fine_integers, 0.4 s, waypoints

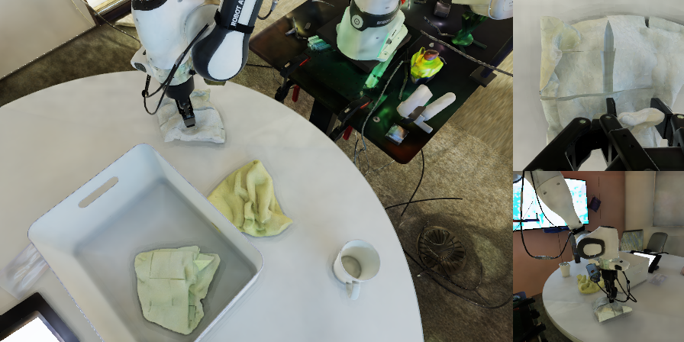R 536 -131 69, 0 0 -100, 37 93 0, 40. Camera 745 374 773, -30 -34 -89, -75 67 0
53572,-13058,6908,-5841,-30847,59,3996

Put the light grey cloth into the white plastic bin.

52160,-13136,18908,-5481,-30992,86,36
